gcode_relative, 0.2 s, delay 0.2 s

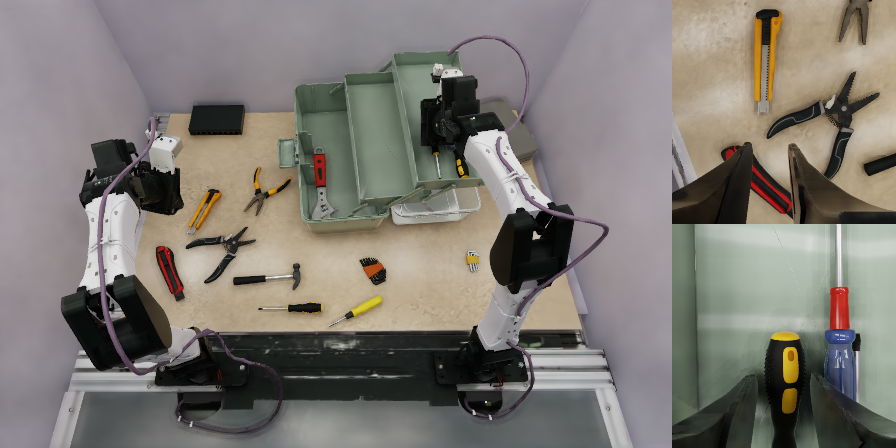R 499 -225 219, 74 6 -67, 8 -100 -1, 37. L 337 377 184, 61 -17 -77, -27 -96 0, 28. Camera -161 15 972, 48 -1 -88, -1 -100 0

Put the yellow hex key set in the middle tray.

T1 G91 G1 X-5.1 Y-1.2 Z30.6 A-0.2 B0.4 C0.0 S40.3
T2 G91 G1 X0.0 Y0.0 Z0.0 A0.0 B0.0 C0.0 S28.1
